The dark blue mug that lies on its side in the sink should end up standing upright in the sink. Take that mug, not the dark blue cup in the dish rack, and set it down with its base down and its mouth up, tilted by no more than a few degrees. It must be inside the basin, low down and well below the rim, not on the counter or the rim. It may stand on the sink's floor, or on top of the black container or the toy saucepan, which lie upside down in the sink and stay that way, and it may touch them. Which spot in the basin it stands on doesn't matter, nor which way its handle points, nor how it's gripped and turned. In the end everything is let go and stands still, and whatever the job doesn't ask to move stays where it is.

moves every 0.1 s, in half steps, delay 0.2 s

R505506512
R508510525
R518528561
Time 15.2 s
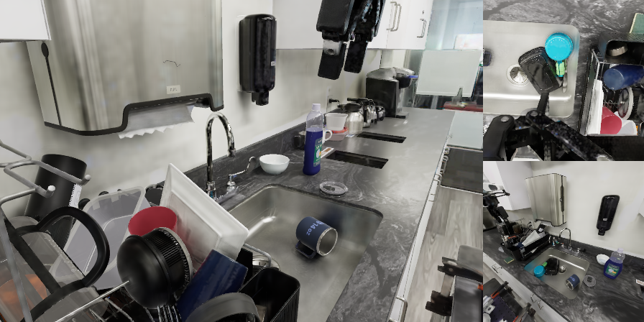C519 R529510346488599510445502417088e653440308

R529540596502502500500
R542560633506504500500
R549576655508506497500
R552588661508508497500
R552596661508510495500
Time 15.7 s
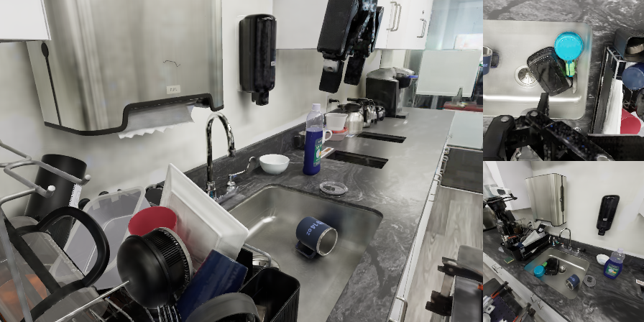C519 R533516358489599511442502418088e652440309

R550602657510510495500
R547606655510510495500
R545612651510510497500
R545616649510510497500
R543622645508510495500
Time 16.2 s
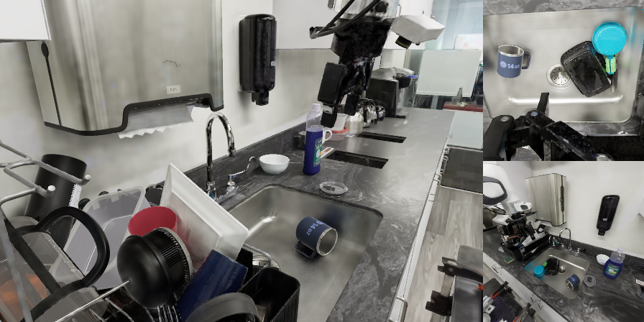C519 R543534387492598517435507424088e644437313

R542626641508510495500
R538632638508510495491
R536638636510510495491
R532646630510512495500
R527650628508514497506
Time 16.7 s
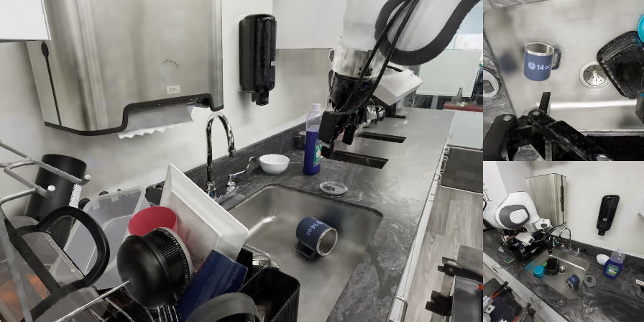C519 R552556412494597523430512430082e629435327

R519656625508516497506
R517660623508516499500
R513670617510516499500
R510676612510516499500
R503676598508512497500
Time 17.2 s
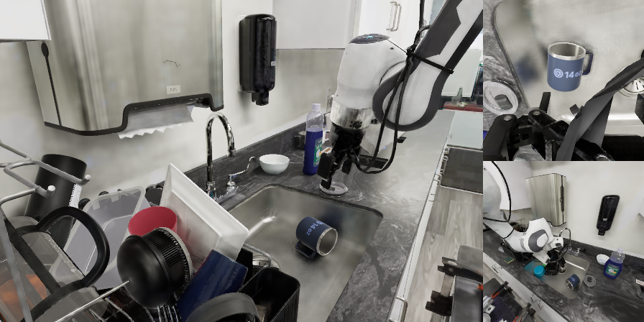C519 R559583432498596528425517436085e611441352

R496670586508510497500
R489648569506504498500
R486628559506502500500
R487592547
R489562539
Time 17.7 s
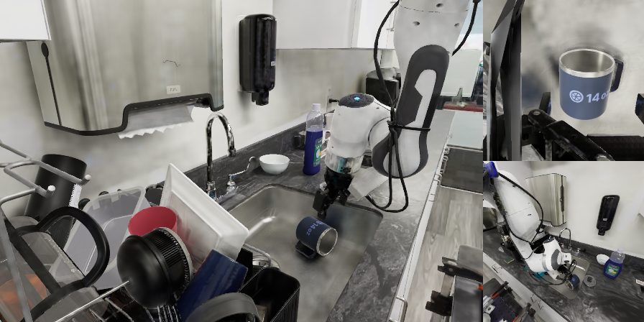C519 R562612444501595530421519442085e593459372

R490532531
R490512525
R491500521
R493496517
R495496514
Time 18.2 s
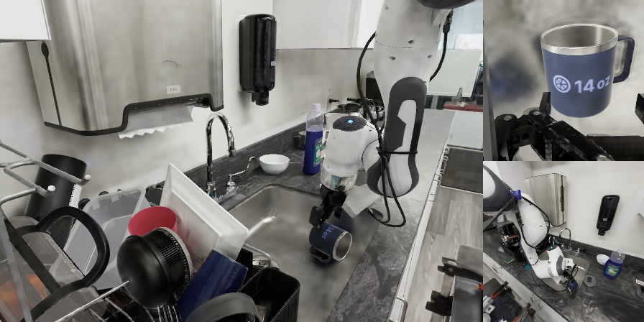C519 R562623447501595531421519442085e585469378

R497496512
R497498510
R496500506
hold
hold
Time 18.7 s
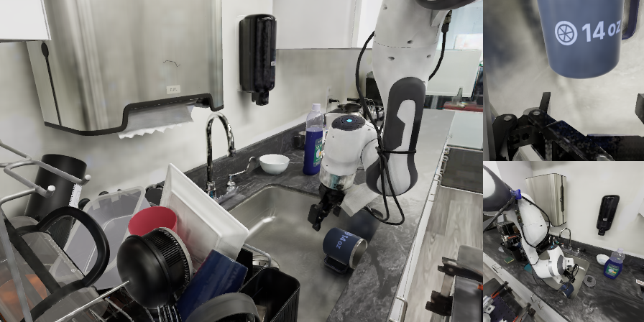C519 R561622449501595532420520443085e584469377

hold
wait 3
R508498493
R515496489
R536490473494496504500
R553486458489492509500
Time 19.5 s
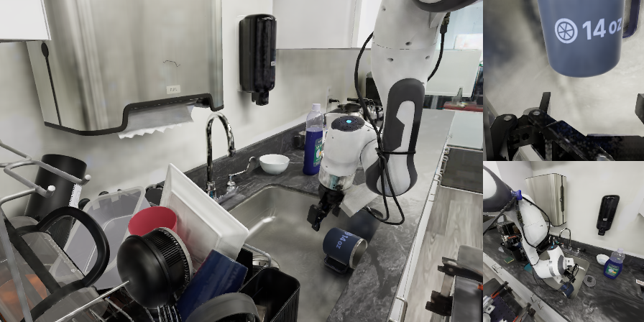C519 R561622450500594533421520443085e585470378

R568480445485488515500
R578472440481484519500
R566468445481482519500
R551468452483484519500
R532472466489486517500
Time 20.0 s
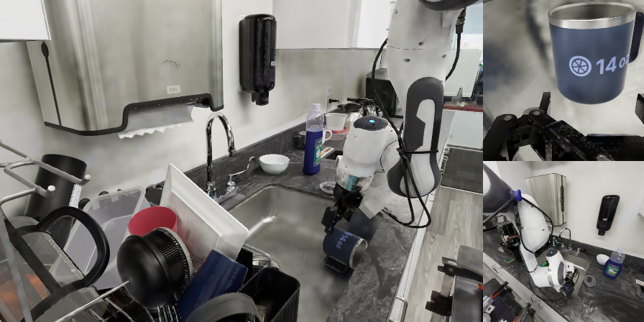C519 R570624444493596527422512438085e591469382

R518478473493486515500
R504488478495488508500
R497494480496490504500
R495494484498494502500
R497494488
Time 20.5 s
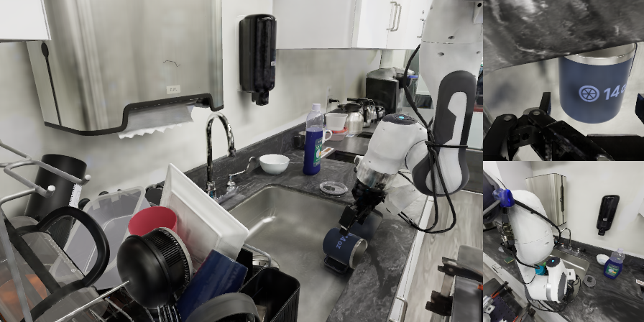C519 R576623440483597519425500433085e608467389

R497494488
R497494490
R497494490
R497494490
R499494490
R502492494
R504492498
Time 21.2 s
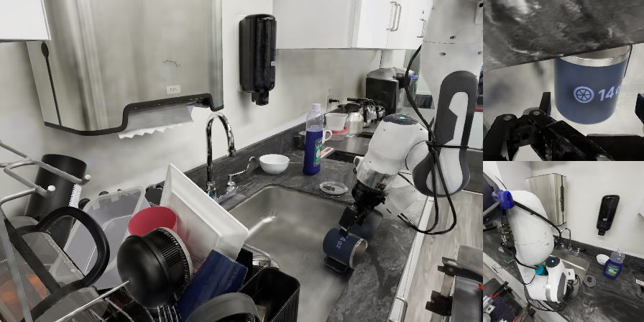C519 R576623439482597519427500432085e609467389

R504490502
R504490502
R502492502
R502496500
hold
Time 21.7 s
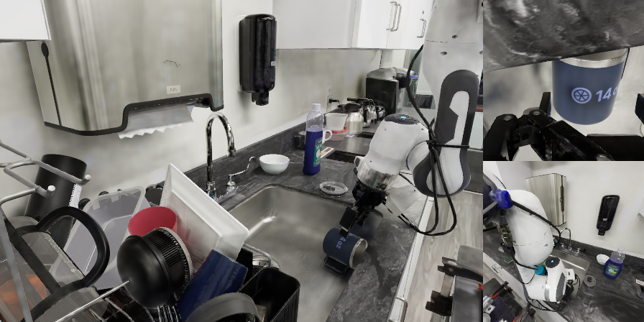C519 R576622438482597518427499431085e610466389

hold
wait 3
R496510504
R492516507
R489534511
R485554515
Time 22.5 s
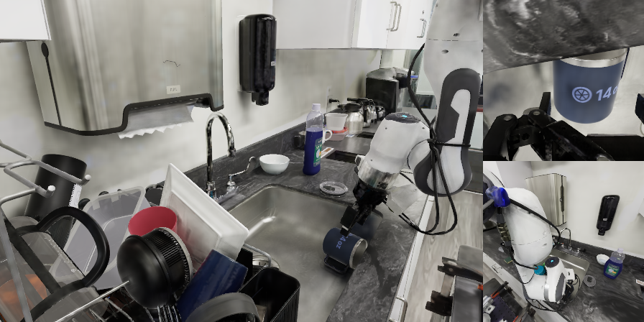C519 R576622438482597518427499432085e610466389

R485568517
R485576521
R485574521
R487568521
R489556521
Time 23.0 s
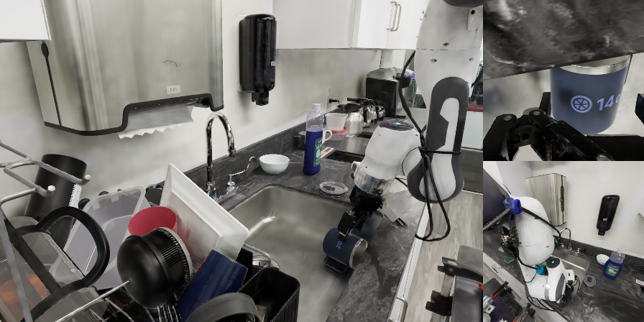C519 R575628438484597518426500433085e606470390

R489548519504496504500
R491536519504496504500
R491530517
R493524515
R493520515
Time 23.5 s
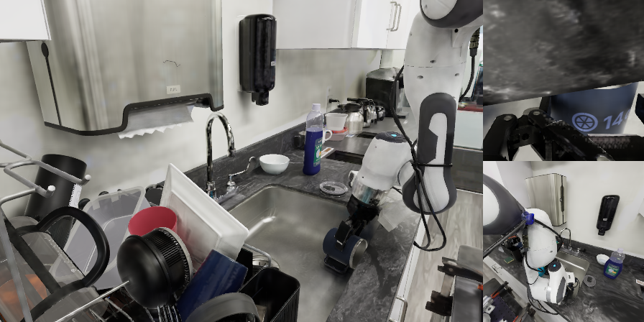C519 R574634439484597518426500432085e601476393

R493518513
R493518513
R493518513502498502460
R495518510502498502460
R496514506502500502460
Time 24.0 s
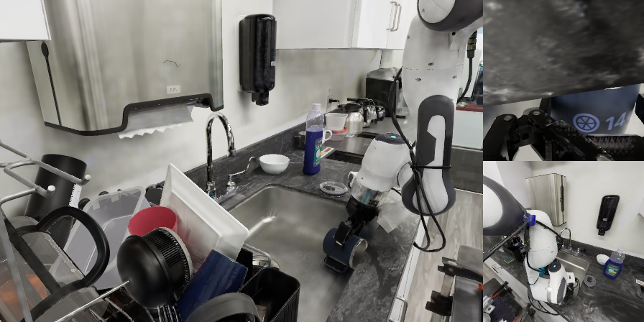C519 R574635440483597518427500432085e600477393

R496514506500500500460
R496506506500500500460e506504506
R496498504
R496474504
R496452502
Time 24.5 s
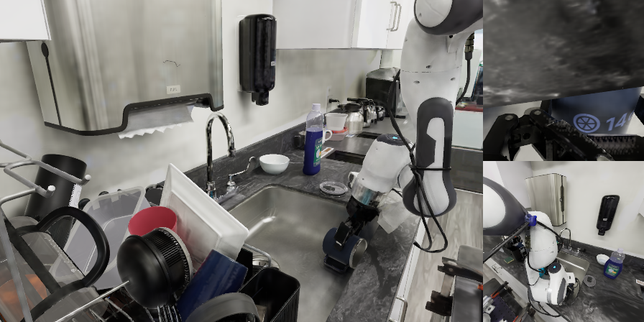C519 R574635441482597519427500431084e600478393

R498438502
R500426502
R506432500
R512444493
R511458487
